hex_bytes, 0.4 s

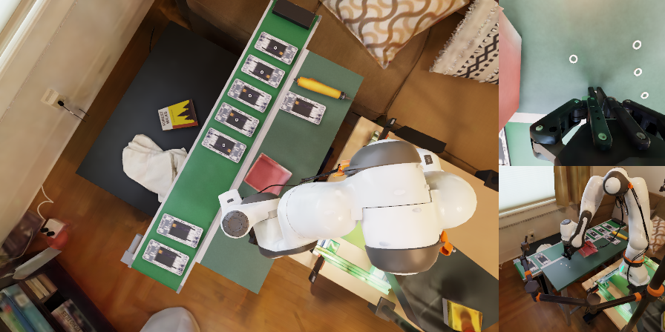R -35 1104 -70, 1 100 0, -40 1 -92, 9. Camera 1407, 0 100 10, 100 0 0

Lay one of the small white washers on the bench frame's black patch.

8067E4625800800800FFF
